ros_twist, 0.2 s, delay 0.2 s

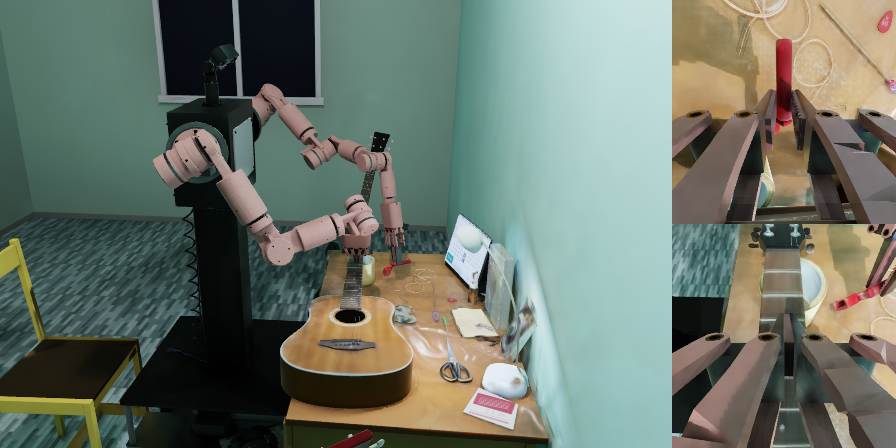R 397 -36 117, -2 65 -76, 100 3 0, 0. L 525 52 79, 16 -26 -95, 48 -83 30, 13. Camera 514 -1777 867, -10 93 -34, 99 10 0

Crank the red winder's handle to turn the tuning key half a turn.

right_twist: {linear: {x: 0.000, y: 0.000, z: 0.000}, angular: {x: 0.00, y: 0.00, z: 0.00}}
right_gripper: {position: 0.000}
left_twist: {linear: {x: -0.009, y: -0.031, z: -0.029}, angular: {x: -0.07, y: -0.01, z: 0.08}}
left_gripper: {position: 0.000}
